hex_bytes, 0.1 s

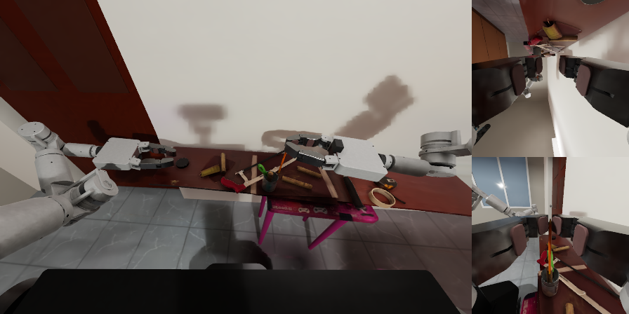R 178 350 421, -96 -1 28, 28 3 96, 16. L -290 497 504, 98 20 8, -7 -5 100, 47. Base. Camera 633, 0 70 71, 100 0 0

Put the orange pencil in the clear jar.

7D87EA83E7FF7E77E7D7A80080080080080080091B800800800
